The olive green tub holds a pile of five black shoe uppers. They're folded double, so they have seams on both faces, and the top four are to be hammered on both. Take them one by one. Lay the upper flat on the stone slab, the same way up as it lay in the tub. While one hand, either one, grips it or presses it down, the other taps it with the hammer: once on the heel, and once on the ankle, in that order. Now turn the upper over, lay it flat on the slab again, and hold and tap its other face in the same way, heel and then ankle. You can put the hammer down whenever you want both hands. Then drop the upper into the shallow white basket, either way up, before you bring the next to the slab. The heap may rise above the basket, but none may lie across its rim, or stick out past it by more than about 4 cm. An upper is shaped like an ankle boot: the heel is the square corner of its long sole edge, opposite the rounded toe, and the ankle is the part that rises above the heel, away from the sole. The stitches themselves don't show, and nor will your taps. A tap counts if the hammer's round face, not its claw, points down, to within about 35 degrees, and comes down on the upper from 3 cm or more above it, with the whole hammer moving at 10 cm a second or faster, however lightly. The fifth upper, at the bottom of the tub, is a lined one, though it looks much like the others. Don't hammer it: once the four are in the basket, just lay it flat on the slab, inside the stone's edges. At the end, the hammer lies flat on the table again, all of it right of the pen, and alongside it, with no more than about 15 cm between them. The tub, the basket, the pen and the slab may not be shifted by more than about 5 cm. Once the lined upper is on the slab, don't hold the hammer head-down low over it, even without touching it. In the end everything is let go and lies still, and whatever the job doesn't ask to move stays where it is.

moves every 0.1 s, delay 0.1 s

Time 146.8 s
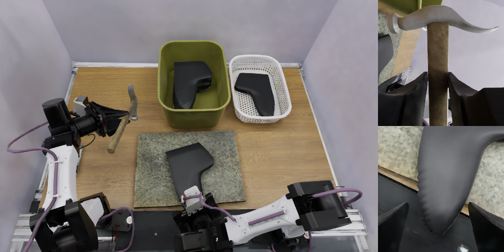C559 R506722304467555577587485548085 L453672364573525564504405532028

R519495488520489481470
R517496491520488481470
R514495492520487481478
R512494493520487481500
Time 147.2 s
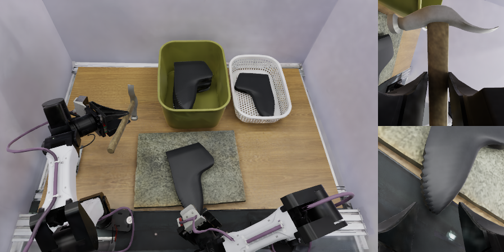C559 R509721298465547581576465554057 L453672364573525564504405532028

R510494495521486481500
R509495495521486480500
R509495496522485480500
R508496496522485480500
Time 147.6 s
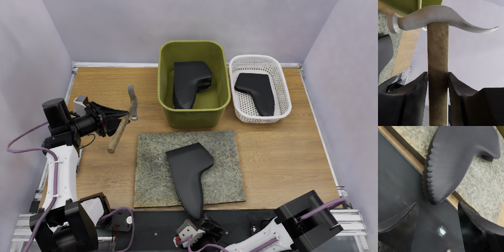C559 R510720294460540582562446556056 L453672364573525564504405532028

R507496496522485480500
R507496496522485480500
R507498498522485480500
R507499499522484479500
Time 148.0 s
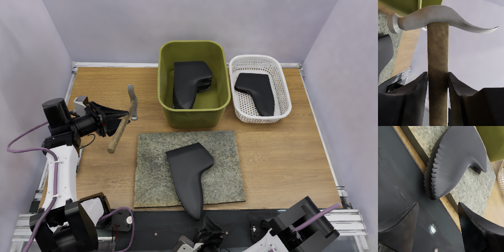C559 R510719291454533582544428554056 L453672364573525564504405532028

R508501501523484479500
R507504502522484479500
R505505502521485481500
R503505502520485482500
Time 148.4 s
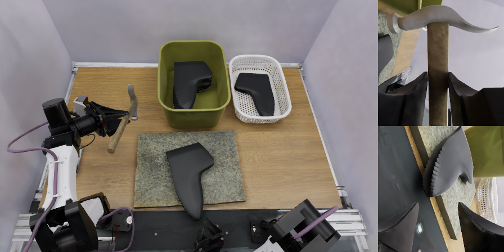C559 R511719290447528580522413545056 L453672364573525564504405532028

R501505502518486484500
R500504502517486486500
R498502501515487488500
R498500500514488489500
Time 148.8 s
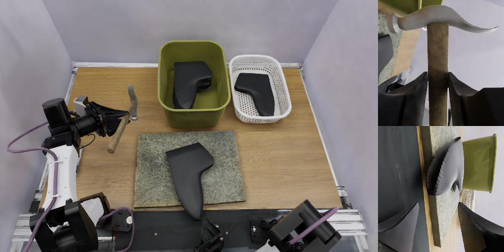C559 R512722291441525577500405531056 L453672364573525564504405532028

R496499499513488491500
R497499499513488491500
R499499500509491494500
R499498499506494496500
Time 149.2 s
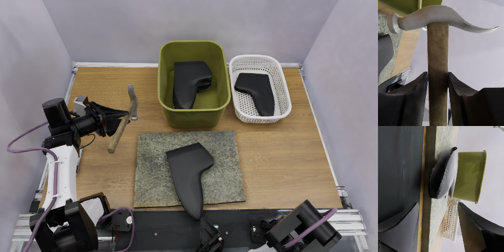C559 R512723291435523573487403518056 L453672364573525564504405532028

R499498498503496499500
R502501500502497499500
R504502501
R505503502
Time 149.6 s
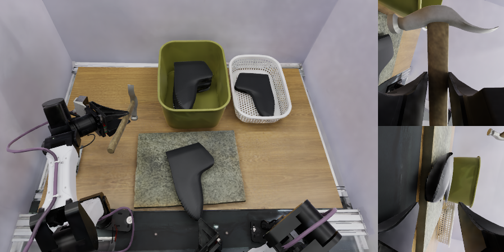C559 R510722290433521571486402515056 L453672364573525564504405532028

R505503502
R502502501
hold
hold
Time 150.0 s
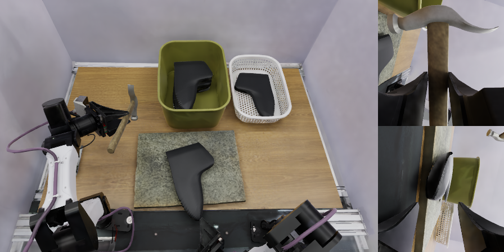C559 R511723291432521571484402514056 L453672364573525564504405532028

hold
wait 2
R500505503500502499500
R499509506500503499500
R498511508500504499500
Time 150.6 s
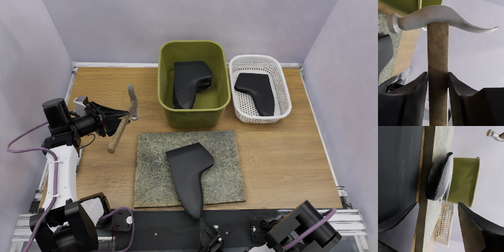C559 R511723291432521571484402513056 L453672364573525564504405532028

R496511508499505501500
R494507510498507502500
R493506512498507502500
R492505515498509500500
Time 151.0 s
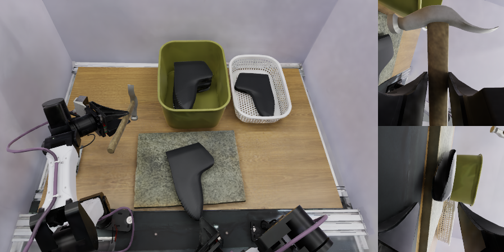C559 R511726293435520573485402513055 L453672364573525564504405532028

R491504518499510499500
R490504520499510498500
R490504521499510497500
R490504521499510497500
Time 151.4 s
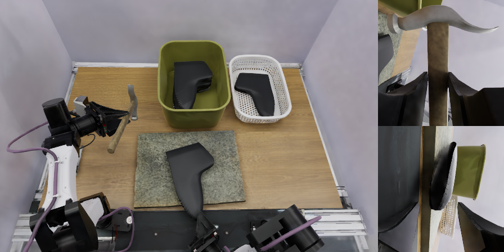C559 R510726298442519580489402515055 L453672364573525564504405532028

R490504520499509497500
R490504517498508497500
R491504516498507497500
R492504512498505497500 L513503499500499500490
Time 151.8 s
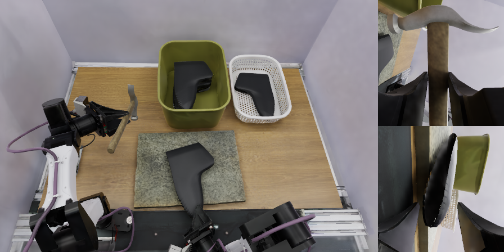C559 R508726304451519585491402516055 L453672364573525564504405532028

R493504508498504497500 L526506497
R495503505499502497500 L536509496500497500490
R495501503499501497500 L540509497500495500490
R496499503498501497460 L535506503502492500490
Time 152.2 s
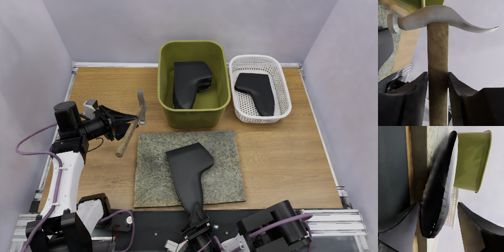C559 R507726306454519587491402517055 L462674360575526560505406534028

R496496503498501497460 L532506508502489499490
R496495503498501498460 L531505511503488499490
R495496502497500501465 L531504512504487499490
R494482502498500502465 L526499514506487499490
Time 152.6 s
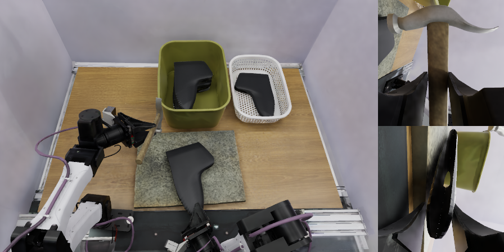C559 R507726306455519587487402514035 L476680357576530558507408538028

R495467502499500503465 L521495516507487498490
R495453502501500504490 L517492517508486497490
R497460503501500503467 L510490518508487497490
R508468513503504501469 L516491515508488497490
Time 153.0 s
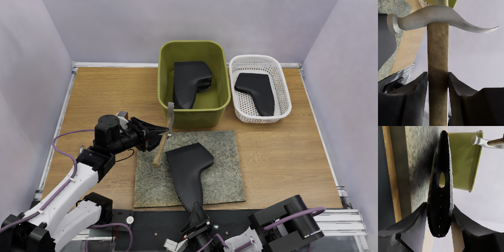C559 R506718306453517587492402515031 L485683356574532560508408539028

R520475522504507498469 L522491514508489496490
R529484531504510498469 L532493512509489496490
R532489535503511500490 L536493511509489495490
R523493525503509500490 L521487515509488494490
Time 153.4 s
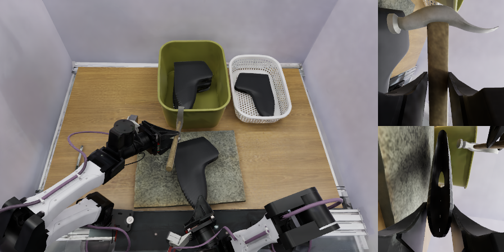C559 R511713311457517589492401514031 L494688354572535560510409540028

R515503517502507501490 L517481518510487492490
R507506510501505504490 L514477519511487491490
R507512510501505504490 L518477517511488491490
R507510510502505502490 L515477513510490492490
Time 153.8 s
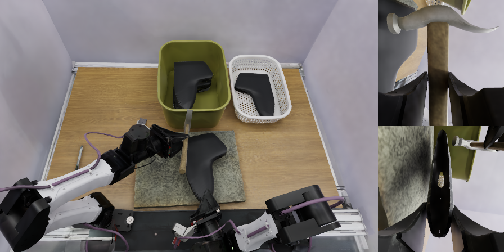C559 R516716315461516591491401514031 L501692354569536562511409540028

R503508507501504503490 L512474514510490491490
R499504505501503505490 L510469516511490490490
R499505504501503504490 L511468516511491489490
R501506504501503503490 L512469514510492489490
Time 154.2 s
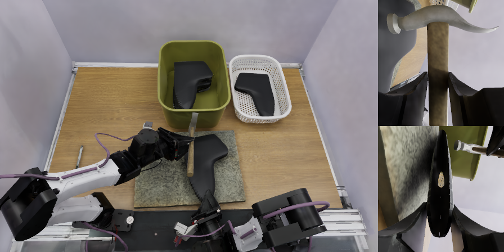C559 R516720316462515591491401513031 L505694353568537563512409540028

R501507504500503502490 L511467514510492489490
R502509504 L511465514510492489490
R502511504 L511464514510492488490
R501511504 L511463514510492488490
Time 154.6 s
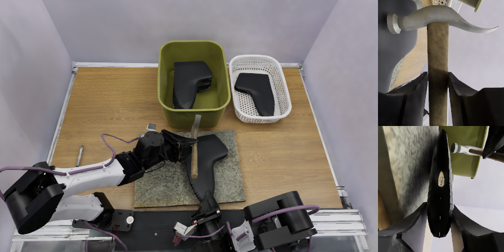C559 R517721316463513592494401512031 L508697353567538564513410541028

R500509504 L509460515511492488490
R500507503 L507458515511492488490
R499506503 L505457516511493488490
R499506503 L505457516510493488490
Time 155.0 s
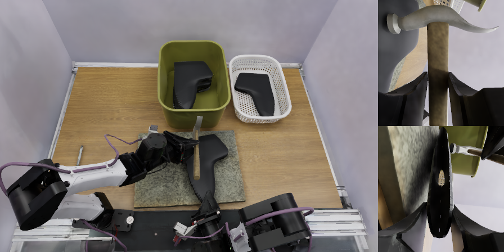C559 R517722317464512593494401511031 L509698352566538564513410541028

R499506503 L505457516510493487490
R499506503 L505458516510493488490
R499506503 L505460514510494488490
R499506503 L504466511508495490490
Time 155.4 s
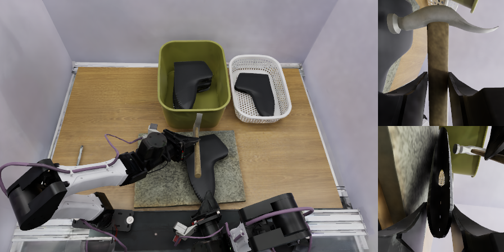C559 R517722317465512593494401511031 L510694354565535567509408538028

R499505503 L502477507506497492490
R499505503 L501487503504499495490
R499505503 L500494501502500498490
R499504503
